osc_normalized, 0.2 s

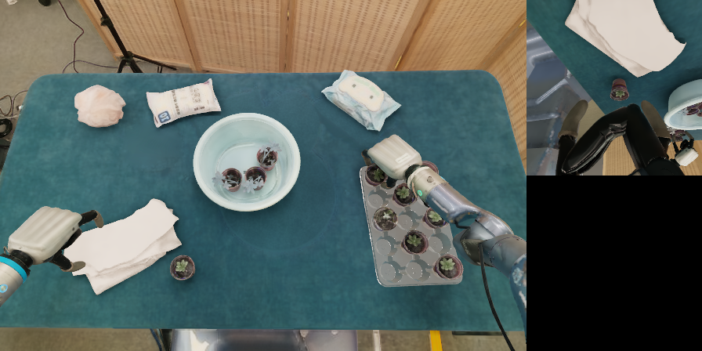R 519 -310 52, -11 23 -97, 90 44 0, 51, tips -20 91 123, -36 133 143, -29 81 87, -42 78 75, -55 82 61. L 359 327 177, -18 -49 -85, 94 -33 0, 70, tips 33 79 128, 49 139 137, 46 76 89, 53 76 66, 69 76 56. Camera 209 -26 859, 37 0 -93, -6 -100 -2

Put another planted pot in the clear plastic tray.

[0.001, 0.001, -0.003, -0.007, 0.000, -0.001, -0.44, -0.007, -0.025, 0.024, 0.001, 0.048, 0.002, 0.000, 0.000, 0.000, 0.000, 0.000, 0.000, 0.000, 0.000, 0.000, 0.000, 0.000, 0.000, 0.000, 0.000, 0.000, -0.55, 0.000, 0.000, 0.000, 0.000, 0.000, 0.000, 0.000, 0.000, 0.000, 0.000, 0.000, 0.000, 0.000, 0.000, 0.000]
